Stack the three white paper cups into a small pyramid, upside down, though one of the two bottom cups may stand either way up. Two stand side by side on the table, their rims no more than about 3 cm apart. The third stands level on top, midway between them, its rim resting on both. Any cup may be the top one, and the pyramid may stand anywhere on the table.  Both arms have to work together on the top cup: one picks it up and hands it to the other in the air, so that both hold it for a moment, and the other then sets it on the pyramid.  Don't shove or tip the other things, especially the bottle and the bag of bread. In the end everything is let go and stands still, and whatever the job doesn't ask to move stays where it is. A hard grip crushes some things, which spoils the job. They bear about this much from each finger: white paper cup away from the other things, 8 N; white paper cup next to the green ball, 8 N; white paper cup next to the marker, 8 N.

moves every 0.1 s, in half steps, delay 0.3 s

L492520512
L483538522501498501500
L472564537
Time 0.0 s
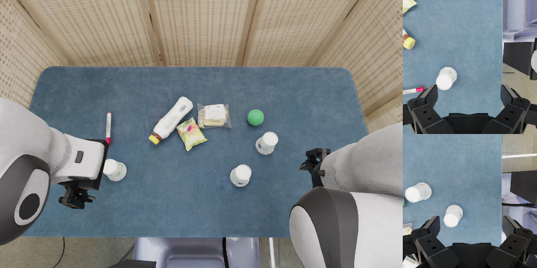C568 R556636277500600503493503400085e548555157 L431642283502600497494497400085e423554168

L461586543
L457594545496498502500
L454598545496498504500
L453596546496498504500
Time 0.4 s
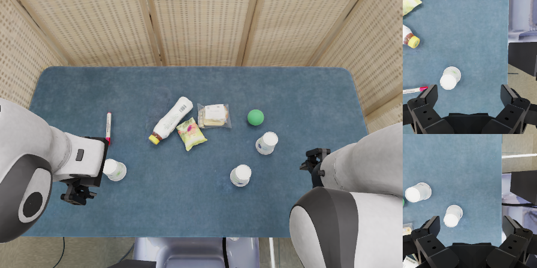C568 R556636277500600503493503400085e548555157 L430646287502600500495500400085e423552172

L454596548496498504500
L454598545496498504500
L454600545496498504500
L455600543497498506500
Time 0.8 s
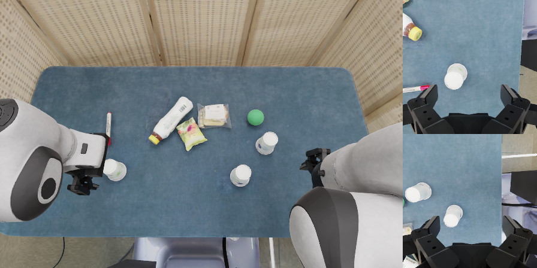C568 R556636277500600503493503400085e548555157 L425658294502600500497500400085e423548184

L459602539
L465596533
L470588527
L474576522
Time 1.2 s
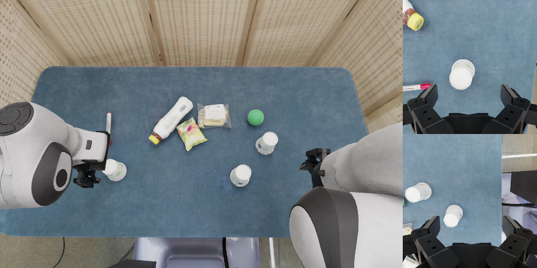C568 R556636277500600503493503400085e548555157 L420671300501600501500501400085e423546198

L480554519497500503500
L482546516
L485540511
L486538509
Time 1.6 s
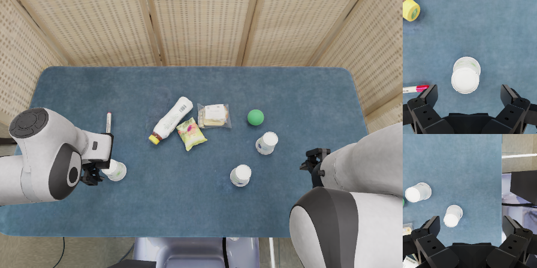C568 R556636277500600503493503400085e548555157 L418681302501600501500501400085e423546209

L487536505
L487536505
L489536503
L490536505
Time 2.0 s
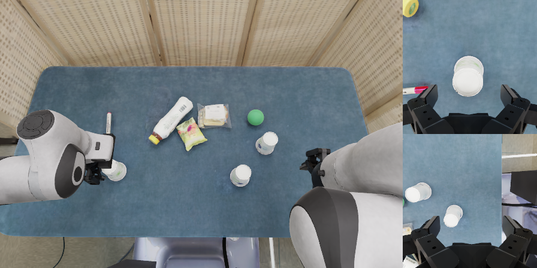C568 R556636277500600503493503400085e548555157 L417685303500600501501501400085e423547214

L490534505
L492528503
L492522503
L492518503
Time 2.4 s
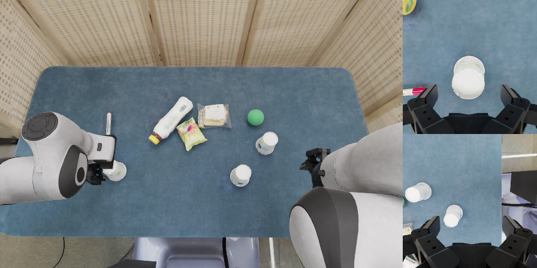C568 R556636277500600503493503400085e548555157 L417687304500600501501501400085e423547216

L492516503
L492514503
L492514503
L494510503
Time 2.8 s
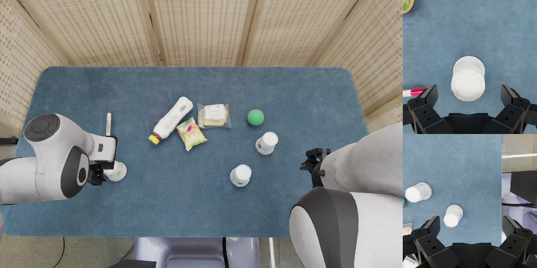C568 R556636277500600503493503400085e548555157 L417689304500600501501501400085e423548218

L497506503
hold
hold
hold
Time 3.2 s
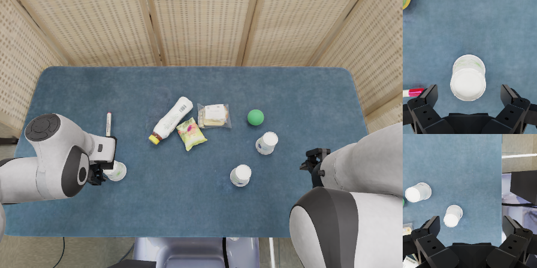C568 R556636277500600503493503400085e548555157 L416691304499600500500500400085e423548220

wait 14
L501508499
L501516499
L501522499
L501528499
L501532499
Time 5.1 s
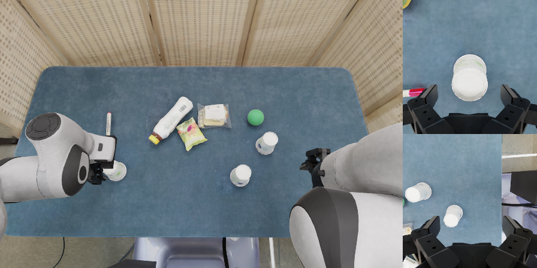C568 R556636277500600503493503400085e548555157 L415691304500600500500500400085e423548221

L501538499
L500540500
L501538501
L501532501
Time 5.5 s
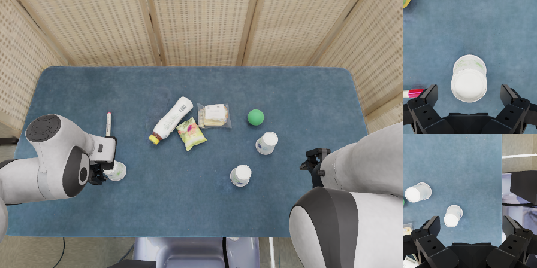C568 R556636277500600503493503400085e548555157 L416692304500600501500501400085e423548221

L501526501
L503520503
L502518504
L503516503
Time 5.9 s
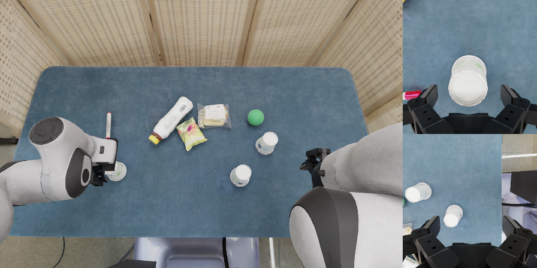C568 R556636277500600503493503400085e548555157 L415694304500600500500500400085e423549224

L503514503
L502508504
L502502504
L500498506
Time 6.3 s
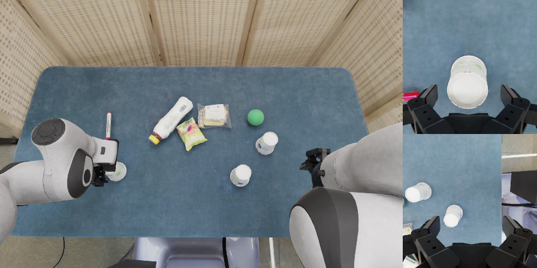C568 R556636277500600503493503400085e548555157 L415696303500600500500500400085e423549225

L500494506
L500496506
hold
hold
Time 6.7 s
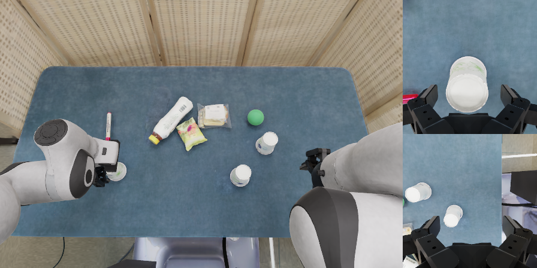C568 R556636277500600503493503400085e548555157 L416697304500600500500500400085e423550226

hold
hold
hold
hold
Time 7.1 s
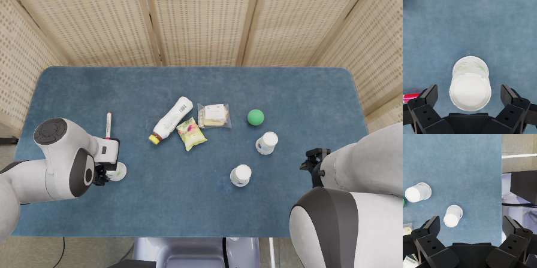C568 R556636277500600503493503400085e548555157 L416697304500600500500500400085e423550226

hold
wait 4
L500500500500500500471
L500502500500500500471
L500510500500500500473
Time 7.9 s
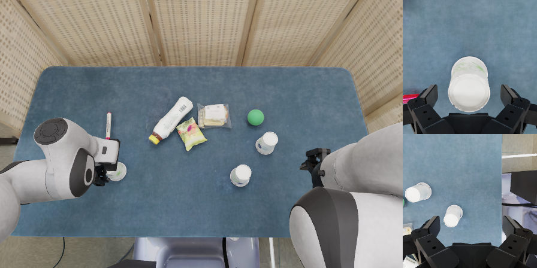C568 R556636277500600503493503400085e548555157 L416697304500600500500500400085e423550226

L500518500500500500489
L500524500
L499528501
L499522504
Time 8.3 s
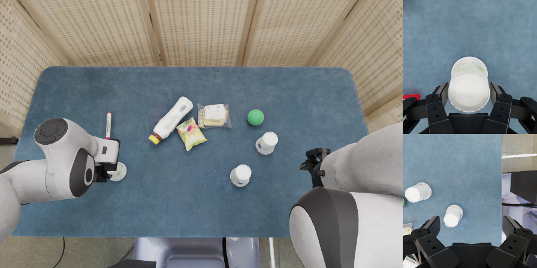C568 R556636277500600503493503400085e548555157 L416697304500600499500499400056e423550227

L497516506
L497516506
L497516506
L497516506
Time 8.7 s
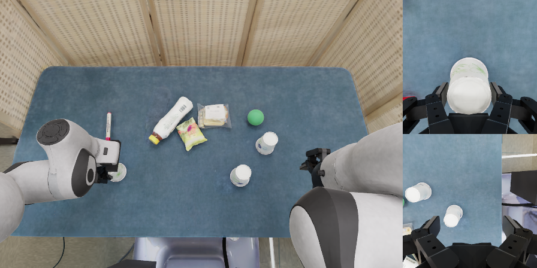C568 R556636277500600503493503400085e548555157 L416699303500600499501499400056e423550228

L497516506
L497482506
L497450506
L499408504
L500368500
L521348498
L542342495504502504500
L566384493506500505500
L582426493505500507500
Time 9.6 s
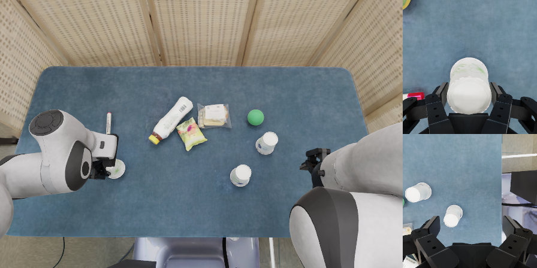C568 R556636277500600503493503400085e548555157 L417690305501600498500498400056e423549222

L586464494502498507500
L585490496502498507500
L584500500500496506500
L585502504500496506500
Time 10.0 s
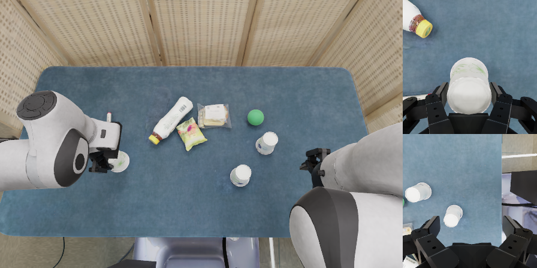C568 R556636277500600503493503400085e548555157 L428673307502600500498500400056e424546207

L557502506502496504500
L560504508500494503500
L563506511500494503500
L577508513500494503500
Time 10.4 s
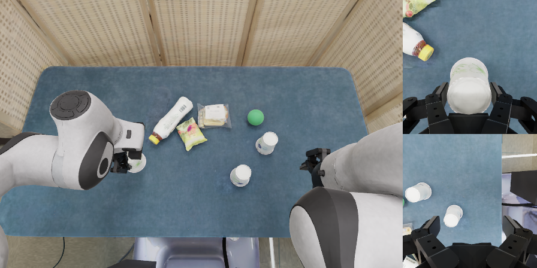C568 R556636277500600503493503400085e548555157 L443672306501600500497500400056e427546207

L561506513
L567508512
L571506514501494501500
L581506514501494501500
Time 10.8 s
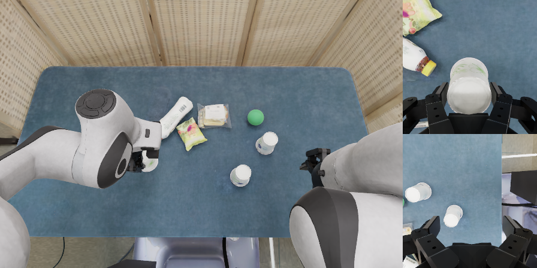C568 R556636277500600503493503400085e548555157 L452672307500600500497500400056e428546210

L561506513501494501500
L566506514
L569506514501494501500
L580506516501494501500
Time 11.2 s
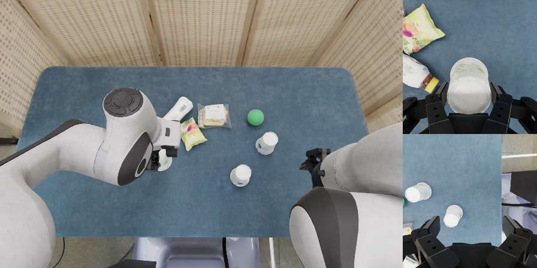C568 R556636277500600503493503400085e548555157 L465673308500600500497500400056e431547214

L560506514
L564506515
L566506517
L577506519502494504500
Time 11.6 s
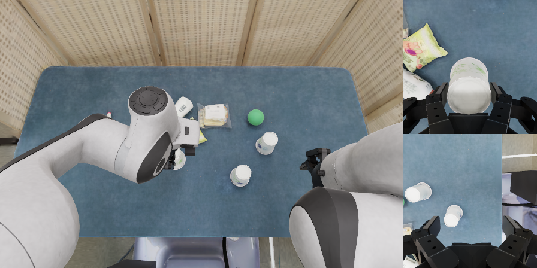C568 R556636277500600503493503400085e548555157 L477674309501600499498499400056e433548218

L559504516502496504500
L560504517502496504500
L563504520503496506500
L572504522503496508500
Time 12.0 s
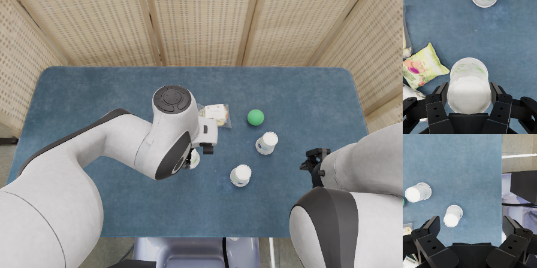C568 R556636277500600503493503400085e548555157 L488674310502600499498499400056e436549223

L552504520503498508500
L556504521505498507500
L555504523505498507500
L554504524505496507500
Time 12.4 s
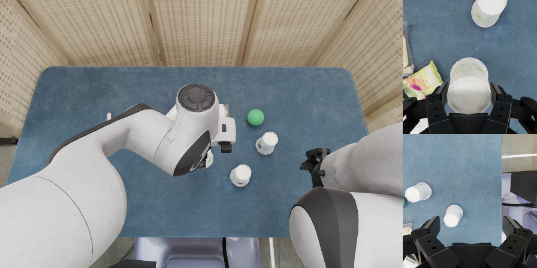C568 R556636277500600503493503400085e548555157 L500675310502600498498498400056e439551228

L551502522505496507500
L535502521505496507500
L525500520505496507500
L517498520505496507500
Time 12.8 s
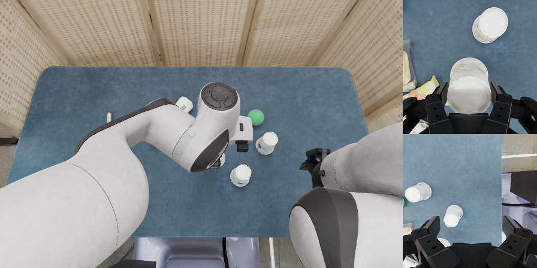C568 R556636277500600503493503400085e548555157 L509676311502600498498498400056e442554232

L514498521506498505500
L512496519506498505500
L512498516507498507500
L511498515506496508500
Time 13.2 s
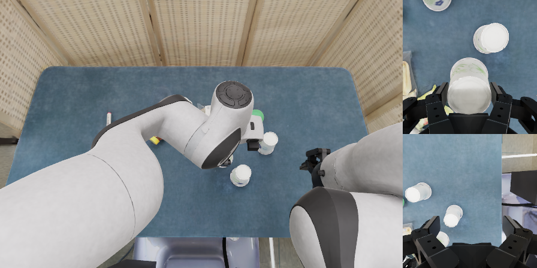C568 R556636277500600503493503400085e548555157 L514676312502600497499497400056e445555235

L511498515506496508500
L509496517506496505500
L502496518506496505500
L495496517506498505500
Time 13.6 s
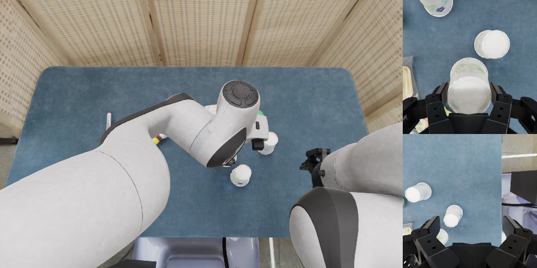C568 R556636277500600503493503400085e548555157 L517677312502600497498497400056e446556236

L491496516506498505500
L489494515507498507500
L489494515507498507500
L489494515507498507500
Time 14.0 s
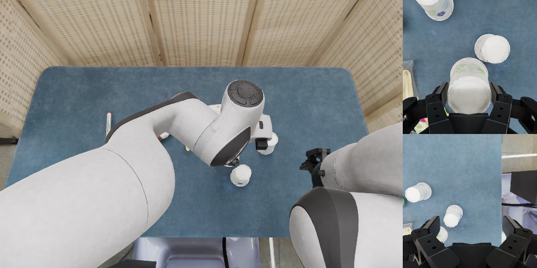C568 R556636277500600503493503400085e548555157 L519677312502600497499497400056e447557237

L492494512504498504500
L493496507
L496498504
L496500502
